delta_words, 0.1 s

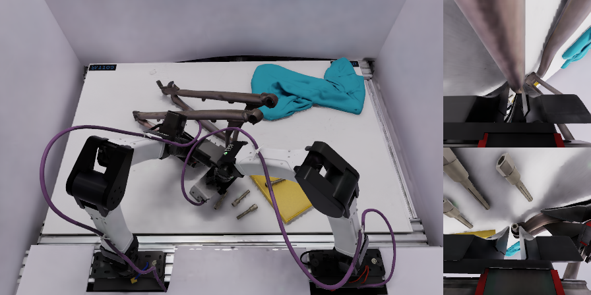R 3 917 460, -12 95 28, -73 -28 63, 25. L -66 924 510, 44 83 34, 52 -54 66, 28. Camera 953, -2 86 51, 100 2 0

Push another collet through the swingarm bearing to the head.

R left 7 up 1 near 3 ccw 1 tipleft 1 open 5 L left 3 up 2 away 6 ccw 1 close 28
